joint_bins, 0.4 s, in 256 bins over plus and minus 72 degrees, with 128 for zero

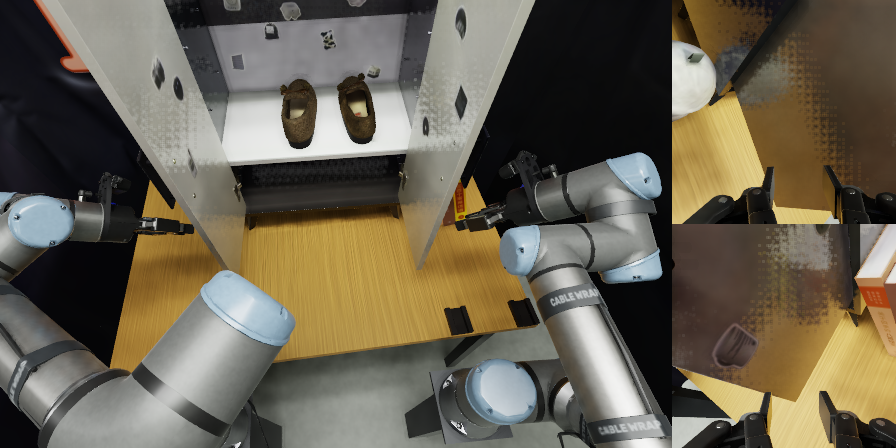R joints -92 -57 -127 -67 125 -24, 326 -301 330, 30 56 -77, 53 -77 -35, 44. L joints -36 -74 -112 -116 52 82, 384 332 306, 26 -70 -67, -39 -71 59, 44. Camera -83 9 987, 55 -3 -84, -9 -100 -2

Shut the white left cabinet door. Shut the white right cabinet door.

125 120 127 136 134 130 128 128 128 128 128 128 128 128
